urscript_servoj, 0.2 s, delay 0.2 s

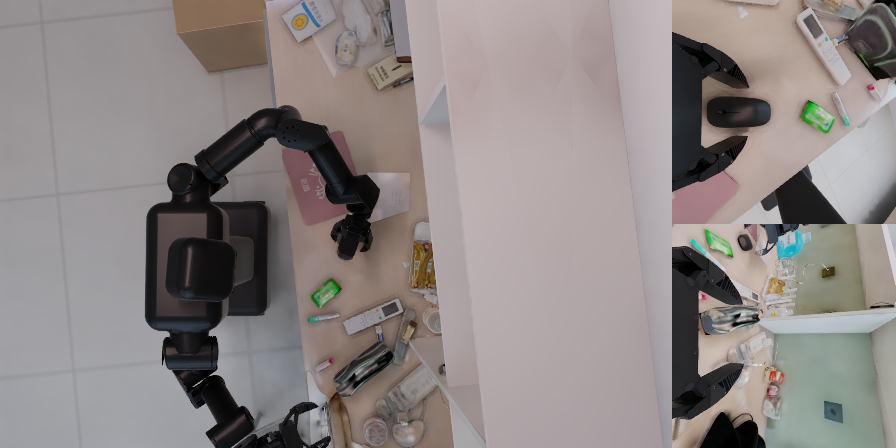R joints 7 -11 -58 -138 -3 55 78, 367 -448 208, 90 36 -24, 37 -93 -3, 94. L joints 71 145 51 -98 49 13 -45, 424 62 25, -16 -41 -90, -93 36 0, 81. Camera 415 65 2001, -2 3 -100, 100 1 -2
servoj([0.1253, -0.1932, -1.0043, -2.4055, -0.0589, 0.9646, 1.3596]) # right
rq_move(0) # right
servoj([1.2449, 2.5355, 0.8876, -1.7150, 0.8600, 0.2238, -0.7854]) # left
rq_move(35) # left

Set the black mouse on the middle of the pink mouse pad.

servoj([1.2565, 2.5395, 0.8883, -1.7101, 0.8581, 0.2224, -0.7786]) # left
rq_move(133) # left
